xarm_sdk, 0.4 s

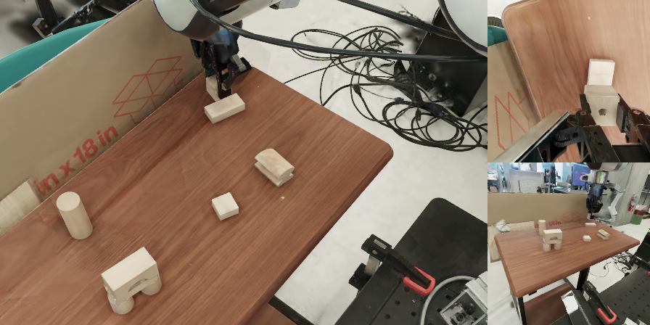R 686 -148 59, 1 0 -100, -98 22 -1, 29. Camera 199 333 749, 41 -45 -79, -74 -67 0
arm.set_servo_cartesian([686.1, -147.8, 59.3, -179.2, 0.2, -102.7])
arm.set_gripper_position(279)

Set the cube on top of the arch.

arm.set_servo_cartesian([631.6, -44.4, 115.4, -180.1, -0.1, -101.5])
arm.set_gripper_position(0)
